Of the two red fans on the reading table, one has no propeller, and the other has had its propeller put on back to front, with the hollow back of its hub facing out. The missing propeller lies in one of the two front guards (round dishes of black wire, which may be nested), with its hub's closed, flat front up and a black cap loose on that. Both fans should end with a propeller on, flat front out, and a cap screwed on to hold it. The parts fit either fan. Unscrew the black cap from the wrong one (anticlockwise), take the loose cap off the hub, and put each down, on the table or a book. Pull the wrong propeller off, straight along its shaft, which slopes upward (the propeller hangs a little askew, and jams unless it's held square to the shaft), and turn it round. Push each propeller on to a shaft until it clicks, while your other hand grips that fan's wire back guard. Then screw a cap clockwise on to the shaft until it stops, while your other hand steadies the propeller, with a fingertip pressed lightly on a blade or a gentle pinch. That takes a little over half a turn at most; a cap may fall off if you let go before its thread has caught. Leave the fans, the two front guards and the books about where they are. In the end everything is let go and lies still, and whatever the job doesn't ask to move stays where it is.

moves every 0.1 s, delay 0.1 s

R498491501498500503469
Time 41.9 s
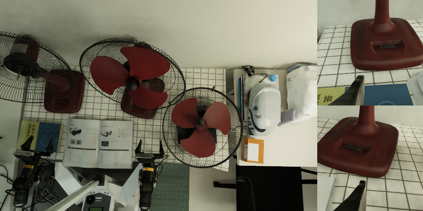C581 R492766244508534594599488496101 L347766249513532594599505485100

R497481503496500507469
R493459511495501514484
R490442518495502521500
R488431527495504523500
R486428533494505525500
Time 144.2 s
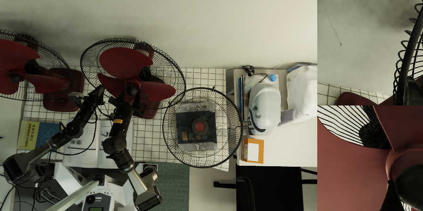C581 R477692297520535591419454536046 L438720308542521588578441477009

R498505513
R498504511
R498504509
R497504507
R498504506
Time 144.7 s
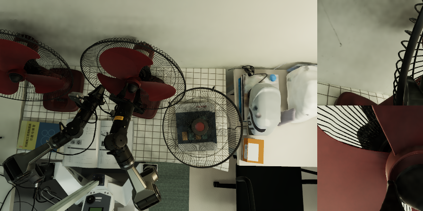C581 R477692299520535591419454535046 L438720308542521588578441477009

R498504506
R498504506
R498504506
R499504505
R501502503
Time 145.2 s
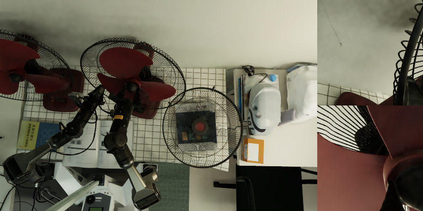C581 R476693300519536591419453535046 L438720308542521588578441477009

hold
hold
hold
R501501501501502503505
R501501501502503506500
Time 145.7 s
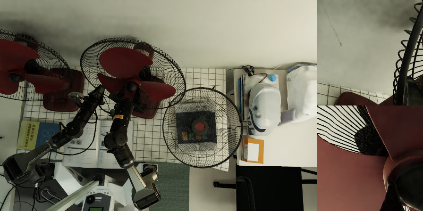C581 R476693300519536591419453535046 L438720308542521588578441477009

R501501502503506514500
R501501502504508520500
R501501502506511527500
R500501502507512532500
R500501501508515540500
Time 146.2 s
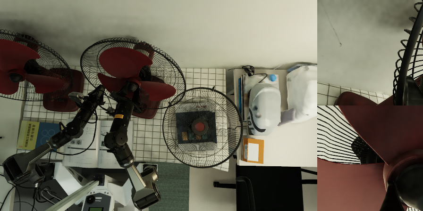C581 R476693300519536591440430540046 L438720308542521588578441477009

R500501501510517545500
R500501500511519551500
R499501500512521555500
R499501500512521556500
R499501501512521557500
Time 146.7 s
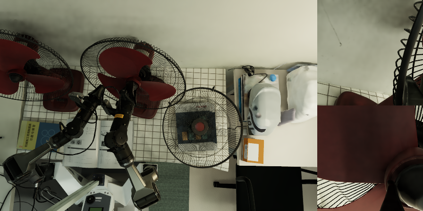C581 R476693301519536591511407535046 L439720308542521588578441477010

R498501501513521557500
R498500501513521557500
R498500501513521558500 L498498500
R498499501513521557500 L498498500
R498499500512520555500 L498498500
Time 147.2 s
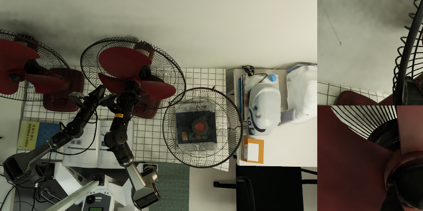C581 R476694301520536591581442506046 L439721308542521588578442477010

R498498500512520553500 L499498500
R499498499510517546500
R499498498508513536500 L502499499
R499499498505508521500 L502499499
R499499498503504510500 L502499499
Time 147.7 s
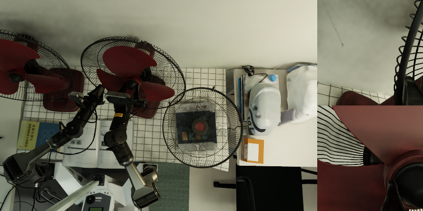C581 R476693302520536591598493482045 L438721309541521589578442478010

R499499498501502504500 L502499499
R499499498 L501499499
R500498498 L501499499
R500498498 L501499499
R500499498 L501499499
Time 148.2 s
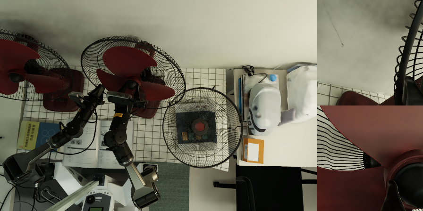C581 R476693302520536591598495481045 L438721309541521589578442478010

R500499498 L501499499
R499499499 L501499499
R499499499
hold
hold
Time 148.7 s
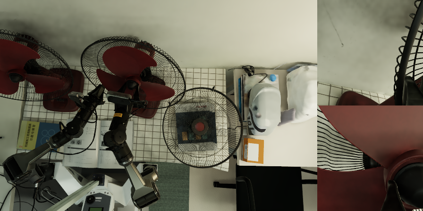C581 R476693302520536591598496480045 L438721309541521589578442478010

hold
L501499499500501500496
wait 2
L498499501
L498499501
L498499501
L498500502
L498500503
L499501505
L499502507
L499502508
L499501508
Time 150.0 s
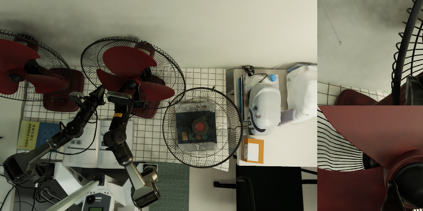C581 R476693302521536591598496480045 L439721308543522588578442476003

L499500506500499500509
L499499506500499499509
L499498505501499499505
L499498505501499500505
L500498504501500500505
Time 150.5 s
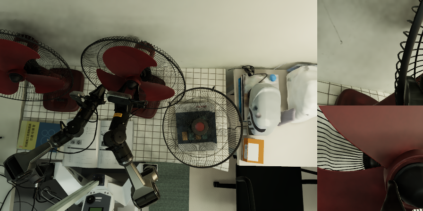C581 R476693302521536591598496480045 L439722309542522588578441477007

L500498503
R500500499501500501500 L500498502
R500499499502503509500 L500498501
R500500499504506517500
R500499500507511530500
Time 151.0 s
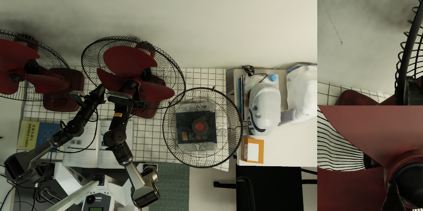C581 R476693302521536591597501477045 L439722310542522588578441477008

R500499500509514540500
R500499500510517547500 L502500499
R500499500510518549500 L502501498
R500499500510517547500 L501501498
R500500501510516544500 L501501498
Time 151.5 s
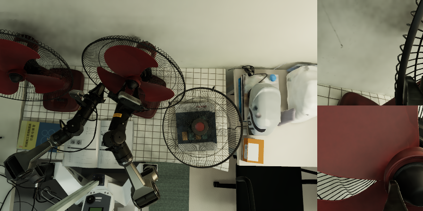C581 R476692301521536591572558461041 L438721311542521588578442477009

R500501502507512534514 L501501498
R500500500500500500500 L500500500
R500500500500500500492
R500502500499500500486
R500502500500501503493
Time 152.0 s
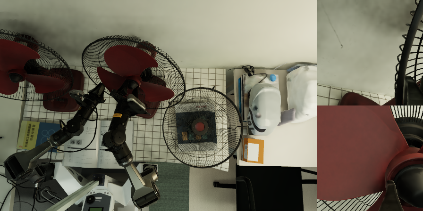C581 R476692301520535591554573459041 L438721311542521588578442477009

R500502500
R499503501
R499503501
R499502500500500500512
R499502500500500500512
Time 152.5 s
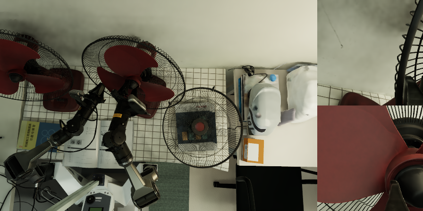C581 R476692301521535591553574459047 L438721311542521588578442477009

R498500494499500500505
R497497487
R496494478 L497499494500500500490
R495490471 L495498489500500500490
R497492474500501499512 L488496479
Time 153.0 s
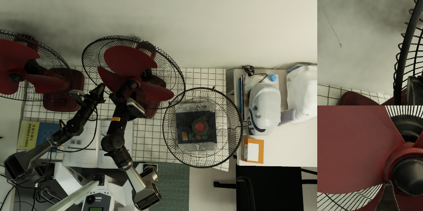C581 R474690295520536591553574459052 L439721310544522587578442476000

R499494480500501499512 L482492471
R501498489500501499506 L478490466501497500500
R501501495 L475489464501496500500
R501503499 L476492472501495500540
R501504500 L479494479501495500540
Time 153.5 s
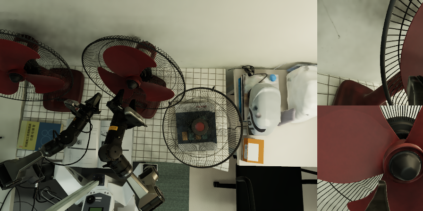C581 R474687290520535591552575460064 L435718296546522586577442474012

R501503500 L483497490500495500538
R501503500 L487499497500496500518
R501503500 L489500500500496501505
R500502500 L489501500500496501500
L489501501500496501500
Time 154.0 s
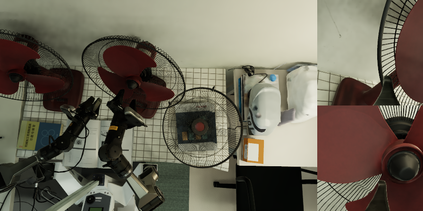C581 R474688290521536591553574459064 L433717293546521586577441474049

L490501501500496501500
L492501501500496500500
L495501500
L497500500
hold
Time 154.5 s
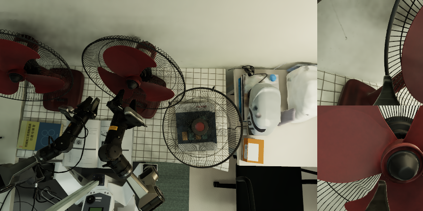C581 R474688290521536591553574459064 L430717293543522588578442476049

hold
hold
hold
R500501502498498492494 L502501503501500500460
R501502505496496485494 L503501506501500501460
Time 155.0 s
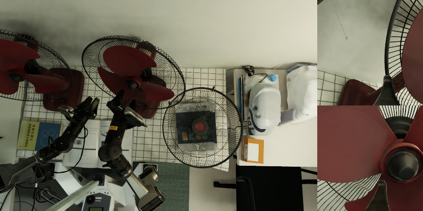C581 R474688290521536591554573459061 L430717293543521588578441477034

R501504510491491467500 L507503514501501501466
R500505515488487453500 L510505522500501501485
R501506519487486448500 L513506528
R503506520487486449500 L515507530
R505505521491491464500 L515507527
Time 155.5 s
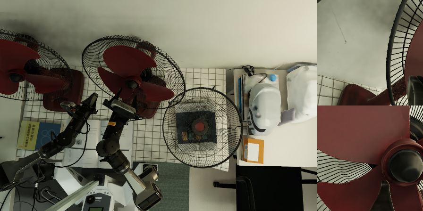C581 R474691295526537589590525464058 L433717300542521588578441477000

R505504521495494478500 L514508524
R504502520499497490500 L512507520
R502500518501498496500 L511506518
R501499514 L510506517501501501500
R500498511 L509505516
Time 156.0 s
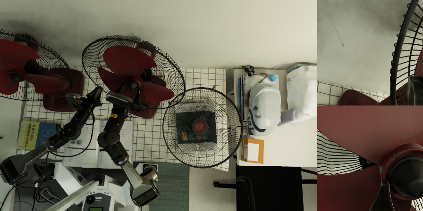C581 R476694301529537588594505467058 L437719308542521588578442477000

R499498508 L508505513
R498498506 L507503511
R497498505 L505502508
R497498505 L504502506
R497498505 L503503505
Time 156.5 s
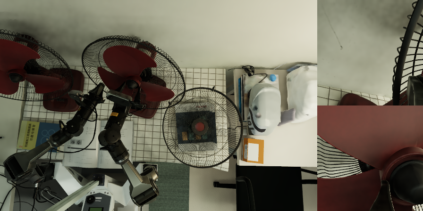C581 R476693301529536589594505467058 L438720311542521589578442477000

R498498505 L504503504
R498498504 L503503503
R499499502 L502501501
hold
hold
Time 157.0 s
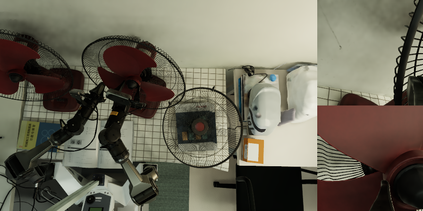C581 R476693302528535589595505468058 L439721311543521588578443476000

hold
R500500500500500500481 L498501501500500500514
R500500500500500500481 L497502501500500500512
R500500500500500500491 L497502501499500500507
L499502500
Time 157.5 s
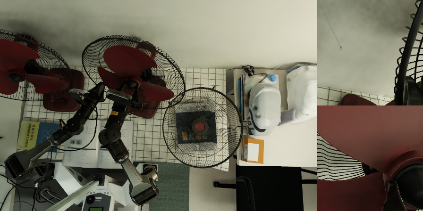C581 R476693303528535589595506468044 L439721312542521588578442476009

L499502500
L499502500
R500500500500500500506 L499502500
L499502500
L499502500
L499502500
L499502500
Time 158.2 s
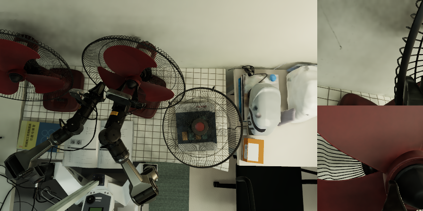C581 R476693303528535589595506468044 L439721312543521588578442476009

L499502500
L499502500
L499502500
L499502500
R500500500501501503500
R500500500502502507500
R500500500504506515500
R500500501507509523500
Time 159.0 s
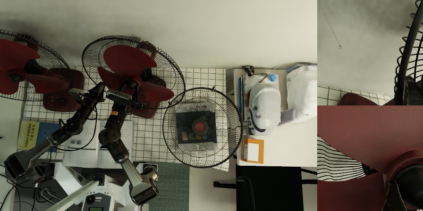C581 R476693302528535589594510467043 L439721312543521588578442476009

R500500501509511529500
R500501501509512531500
R500501502509512532500
R500502502509512532500
R500502502509512532500
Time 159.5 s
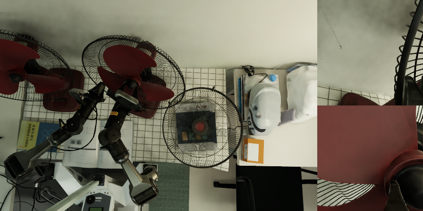C581 R476692302528535589576549457041 L438721312543521588578442476009

R500503502509512531500
R499503502507510526500
R498505502505507520500
R497505503503504512500
R496505503501501506500
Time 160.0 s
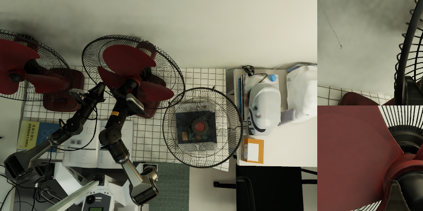C581 R477691302529535589550574455040 L438721312543521588578442476010

R495506503
R495506503
R495506503
R495506503
R495505502
R495505502
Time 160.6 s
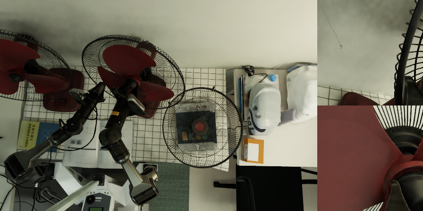C581 R478691302529535589548575455040 L438721312543521588578442476010

R496505502
R497504502
R497504502
R497504502
R498504502
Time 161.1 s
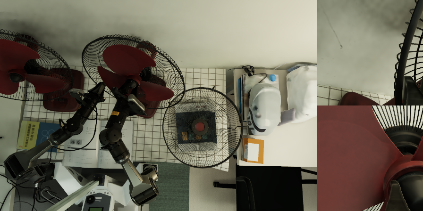C581 R477691302529535589548576455040 L438721312543521588578442476010

R498504502
R498504502
R497503501
R497504501
R498503501
R498503501
R498503501
R498503501
R498503501
R498503501499500499514
R498503501499500499512
R498498493499500500505
R501493485
R499489475 L498498494501500500489
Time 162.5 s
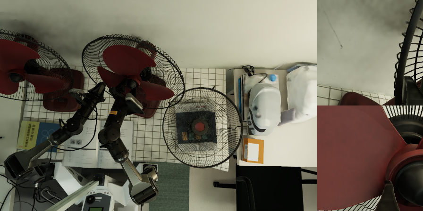C581 R474693303526536590549575456052 L438721312543521588578442476010

R500484465500503500500 L495497489500500500489
R506481465501505500512 L489494479
R512480469502505500512 L486487469
R514483478502505500506 L482484463
R515485484502505500500 L481483461
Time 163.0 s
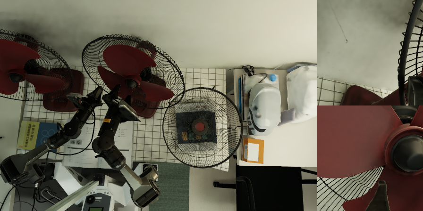C581 R469692295524538590550574455064 L434722304542523587579443477000

R515487488502505500500 L484485467502500499540
R516487489502505500500 L488487475502500499540
R516486489502504500500 L492490485502500500538
R515486490502504500500 L495493492502501500518
R513488492502503500500 L497494495502501500506
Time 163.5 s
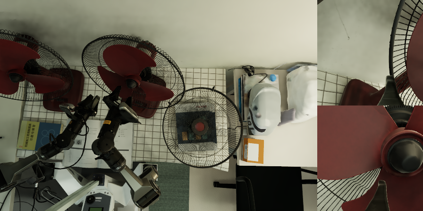C581 R471691293526538589549574454064 L430719296542523588579443477049

R508491495 L498494496
R504494497 L499493496
R501497499 L499493496
L500494497
L500497498
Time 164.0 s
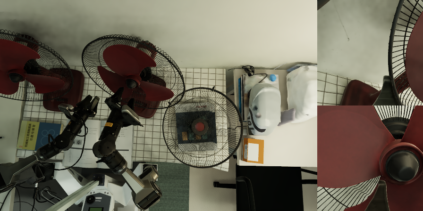C581 R473689292528536589548575454064 L430718295543521588578443476049

L500498499
L500499499
hold
hold
hold
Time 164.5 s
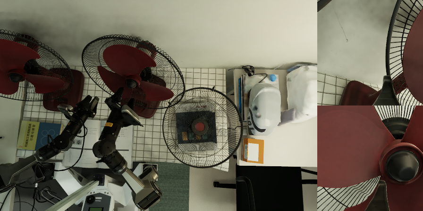C581 R473689292528536589548575455064 L430717295543521588578443475049

hold
hold
hold
hold
hold
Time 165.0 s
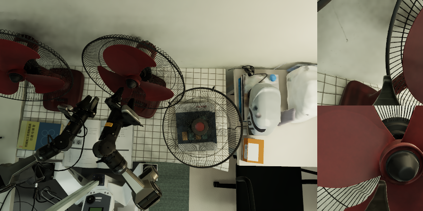C581 R473689292528536589548575455064 L430717295543521588578443475049

hold
hold
hold
hold
hold
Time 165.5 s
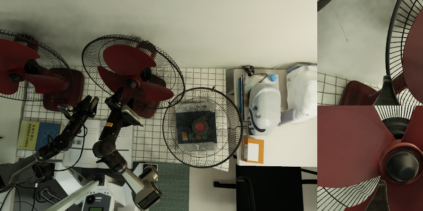C581 R473689292528536589548575455064 L430717295543521588578443475049

done
